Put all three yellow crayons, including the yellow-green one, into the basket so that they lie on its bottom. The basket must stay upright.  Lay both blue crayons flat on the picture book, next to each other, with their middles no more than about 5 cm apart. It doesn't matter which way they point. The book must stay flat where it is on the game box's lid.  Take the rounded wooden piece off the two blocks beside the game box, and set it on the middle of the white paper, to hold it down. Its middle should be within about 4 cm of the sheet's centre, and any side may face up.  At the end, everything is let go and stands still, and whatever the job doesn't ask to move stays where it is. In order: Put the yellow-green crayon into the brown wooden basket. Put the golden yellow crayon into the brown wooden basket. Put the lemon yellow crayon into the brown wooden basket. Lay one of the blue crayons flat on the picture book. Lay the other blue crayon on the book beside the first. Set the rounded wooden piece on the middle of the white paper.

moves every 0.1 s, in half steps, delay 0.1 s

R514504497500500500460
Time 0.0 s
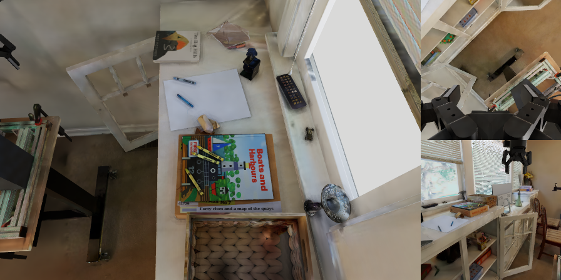C563 R378621351503600500438502422085

R529508491500502500460
R561518480500504500460
R591526470500506500490
R628536460501508502460
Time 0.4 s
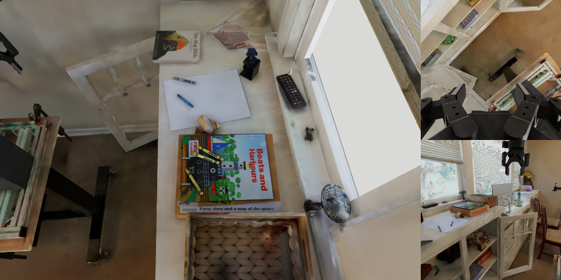C563 R382622349503600500437502422056

R655544451501512502467
R676550445501514502478
R687556441501518502478
R696558440501520502491
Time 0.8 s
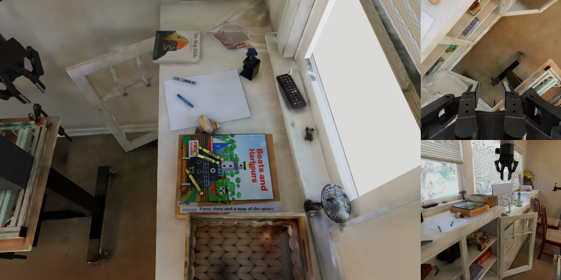C563 R401626343503600500433502426023

R697560439501520502500
R699560438499522503500
R699560438499522503500
R699560438499522503500
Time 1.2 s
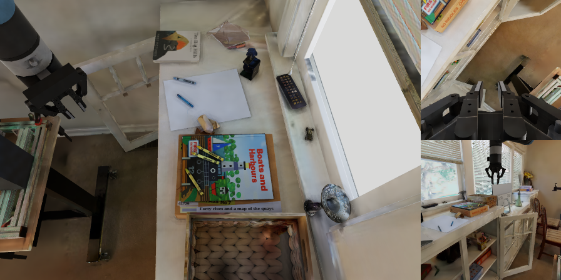C563 R425633336502600500427501432023

R699562438501522504500
R697566439501522504500
R696570440501520504500
R686578443501518502500
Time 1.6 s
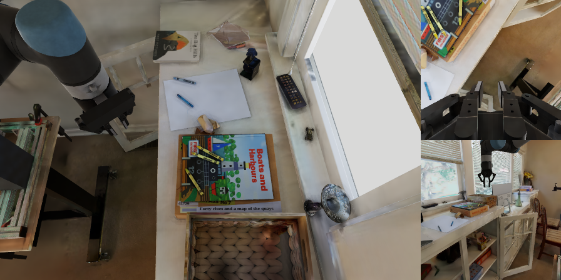C563 R449640328501600500421501439023

R679584446501516502500
R654584454501514502500
R633580460501512502500
R600568471501508502500
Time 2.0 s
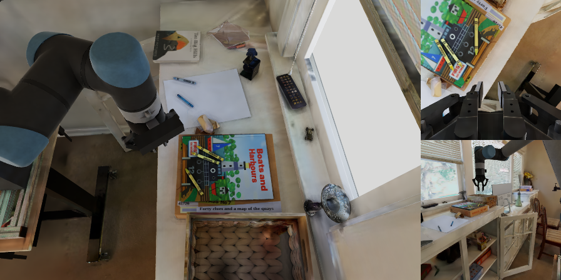C563 R470648321501600500417501444023

R575556479501506502500
R547540488
R528526493
R514518499
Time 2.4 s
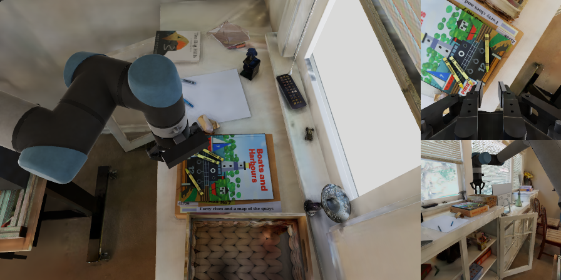C563 R479654318501600500416501447023

R505512502
R501510504
R500508504
R499506503
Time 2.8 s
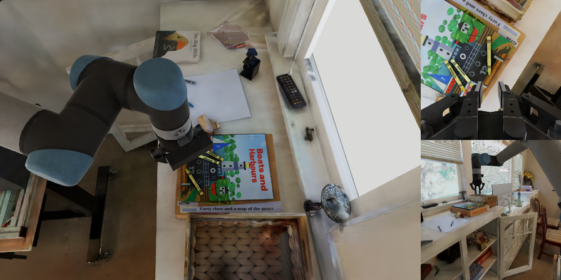C563 R480655318501600500415501447023

R499504503
hold
hold
hold
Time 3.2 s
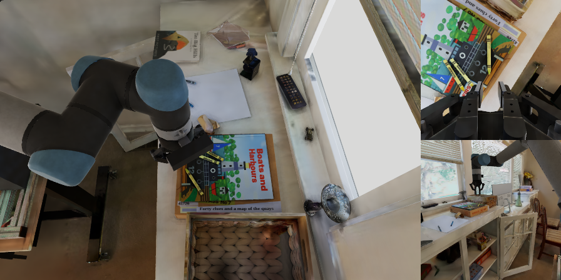C563 R479656319500600500415500447023

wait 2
R506514493
R510526487
R520556475
R528580463
R531596458500498500500
R532606455
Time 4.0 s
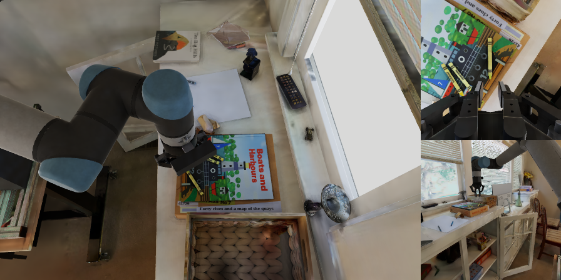C563 R482663316500600500416500446023

R526602462
R520594468
R513578478
R507564484
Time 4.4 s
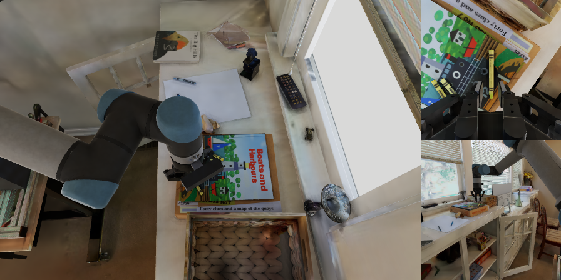C563 R485674312500600500416500446023

R503544490
R500530494
R500518494
R498512494
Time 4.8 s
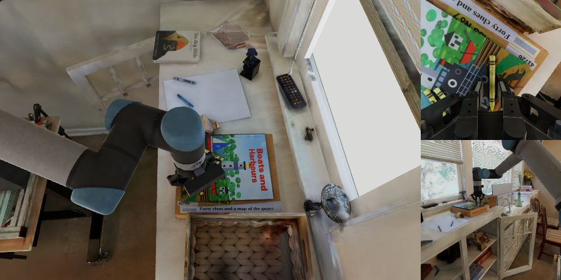C563 R486679312500600500416500446023

R498508494
R498506494
R499504496
R499502496
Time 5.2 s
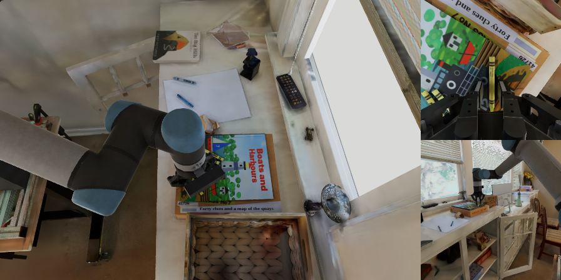C563 R485680311500600500416500446023

hold
hold
hold
hold
R501500502500500500477
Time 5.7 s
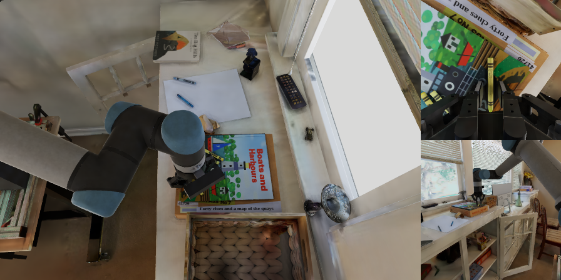C563 R485680311500600500416500446023

R501500502500500500477
R501498502500500500477
hold
R501500502500500500491
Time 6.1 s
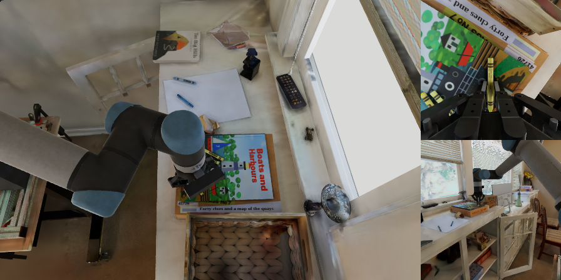C563 R485680311500600500416500446007

R501500502500500500493
R501500502500500500493
R500484500500500500493
R500468500
R504434494501506497493
R509400486502510493493
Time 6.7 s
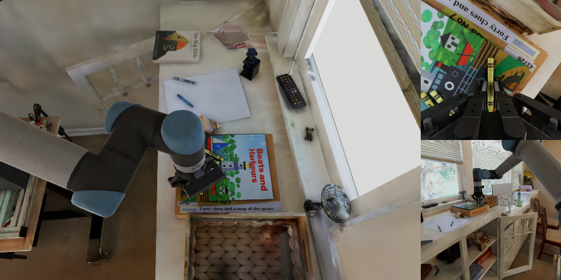C563 R485679311499600501416500446007

R519382467502518488493
R528376450502526484493
R541390425503532481493
R550404405505538479493
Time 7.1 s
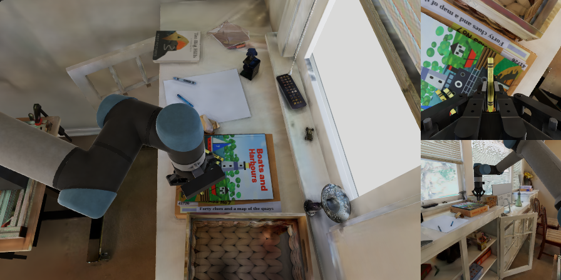C563 R487667307503600502412504453007

R567426377507548474493
R579444352507556469493
R585464339509558468493
R587478334508558467493
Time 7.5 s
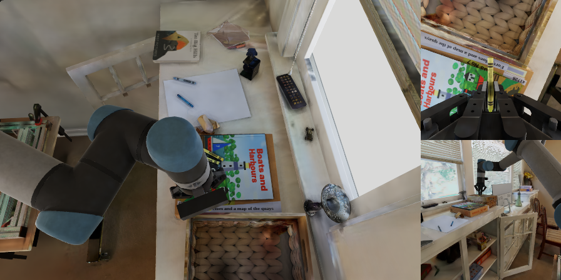C563 R496659292515599503405515472007

R580490348506550472493
R571498364506544476493
R564514384505534481493
R560528401505528485493
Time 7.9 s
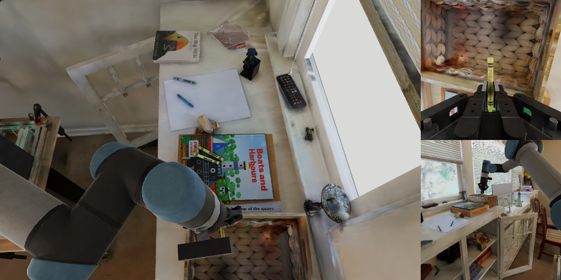C563 R505658275526597501404526492007

R557552421502520488493
R557570437502512493493
R555596454500506496493
R554614468
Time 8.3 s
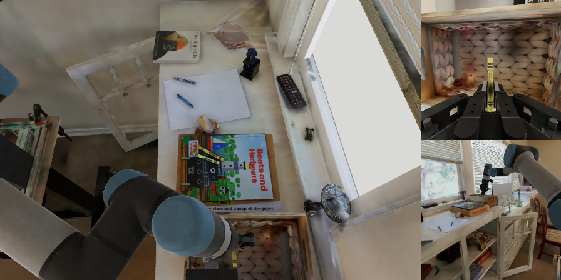C563 R512665266530595500405530500007

R552626479
R551634486
R544620491
R538604498
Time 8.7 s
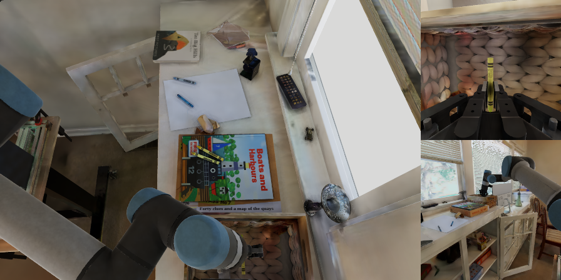C563 R518681263530595500405530500007

R530580499
R522562502
R516540502
R512522502
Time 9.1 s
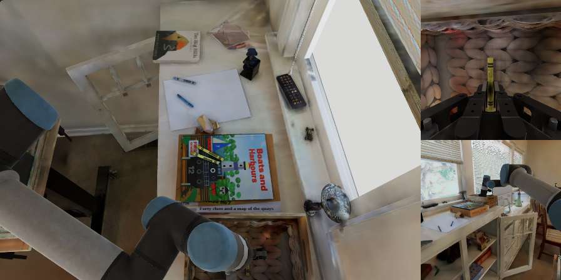C563 R521691263530595500405530500007

R507510502
R505504502
R503500503
R503498503
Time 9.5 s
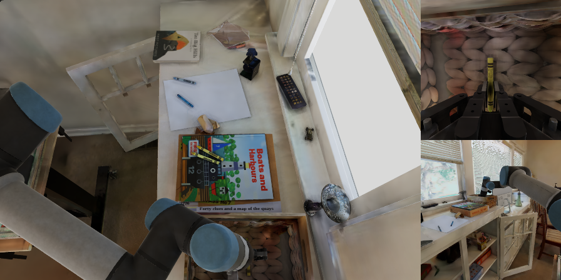C563 R521692263530595500405530500007

R503498501
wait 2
R500498500500500500514
R500498500500500500514
R496486500500502500514
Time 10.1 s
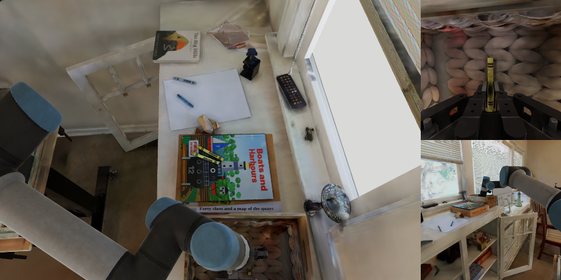C563 R522692263531595500405531500007

R491472499500502500514
R478436500500500500505
R468400500
R459368499
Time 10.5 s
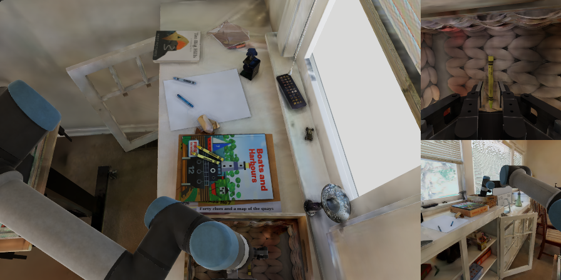C563 R521689264530595500405530501021

R452350498
R451352502
R452362508498496501500
R451380524499488503500
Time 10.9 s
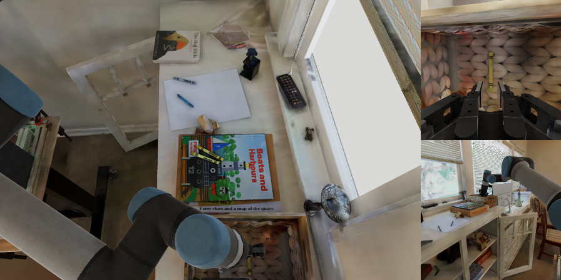C563 R516673264530595500405530500021

R452398536497482503500
R451418560496470506500
R448434581495462509500
R445452612492446512500
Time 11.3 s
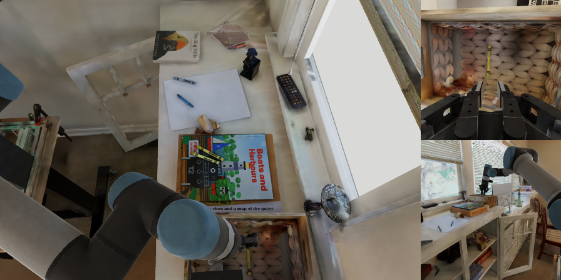C563 R510663269528596501405528491021

R441468638489432515500
R434482664487414520500
R430494681484400524500
R426504693482392524500
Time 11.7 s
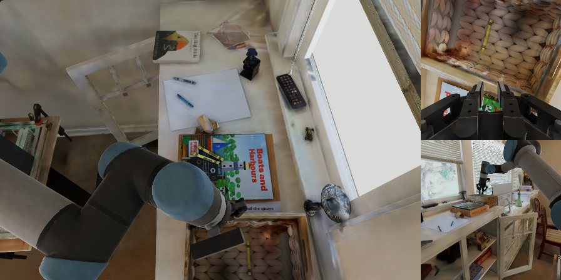C563 R503660286520598504410520462021

R424512698482388526500
R425516696484392524500
R425520691485400523500
R434518670488416520500
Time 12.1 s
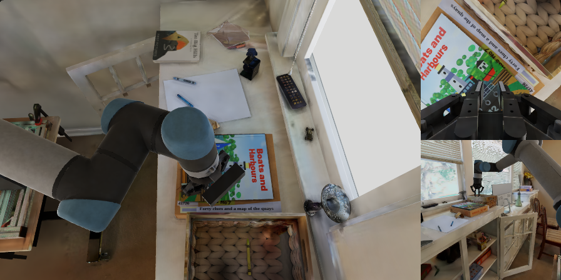C563 R495663310508600503435508425021

R441516650489432515500
R453510615492452512500
R462506588494466507500
R475500557497480503500
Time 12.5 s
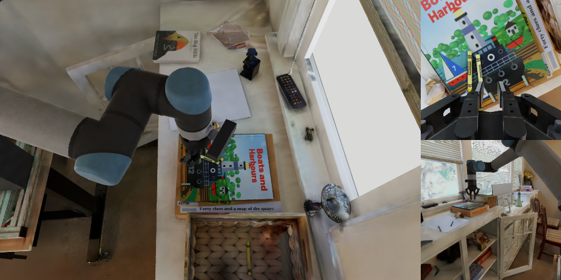C563 R489666327501600501457501410021

R484496534499488503500
R490492519
R493490509
R495490504
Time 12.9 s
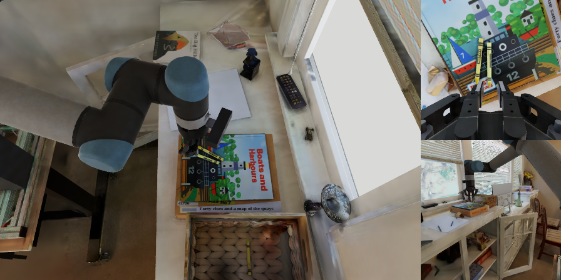C563 R487667331499600500461500408021

R496490501
R496490501
R497492499
R497496499
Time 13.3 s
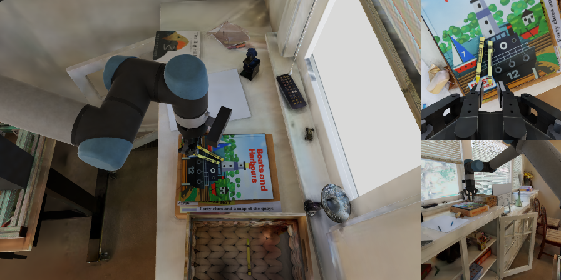C563 R487666331499600500462500408021

hold
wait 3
R502514499
R502526499
R502550499
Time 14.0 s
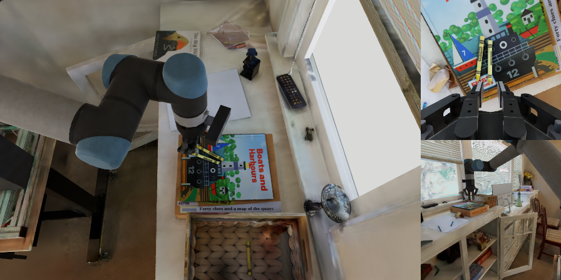C563 R487665331500600500462500408021

R499572498
R499580498
R499582498
R499572498
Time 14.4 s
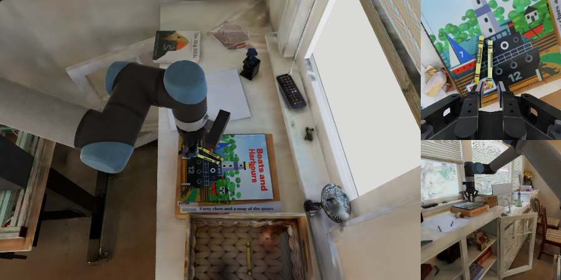C563 R487672331500600500462500408021

R499562498
R499546498
R499534498
R499524498
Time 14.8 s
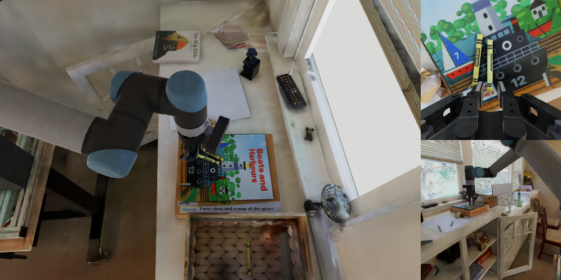C563 R487677331500600500462500408021

R499520498
R499516498
R499510498
R499504498
